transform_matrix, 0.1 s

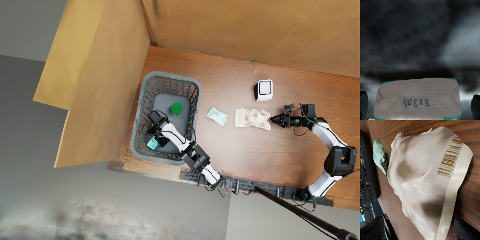R 399 -40 55, -2 86 -51, -5 -51 -86, 60. L 170 627 45, -43 33 -84, -54 -84 -6, 80. Camera 129 475 1315, 14 2 -99, 16 -99 0
right matrix: 0.998 -0.050 -0.022 0.399 -0.006 -0.510 0.860 -0.040 -0.054 -0.859 -0.510 0.055; gripper: 0.060
left matrix: 0.728 -0.537 -0.426 0.170 -0.429 -0.842 0.328 0.627 -0.535 -0.056 -0.843 0.045; gripper: 0.080

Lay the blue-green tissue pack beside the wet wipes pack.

right matrix: 1.000 -0.007 -0.017 0.402 0.011 -0.506 0.863 -0.062 -0.015 -0.863 -0.506 0.071
left matrix: 0.728 -0.537 -0.426 0.170 -0.430 -0.842 0.326 0.627 -0.534 -0.054 -0.844 0.044; gripper: 0.075
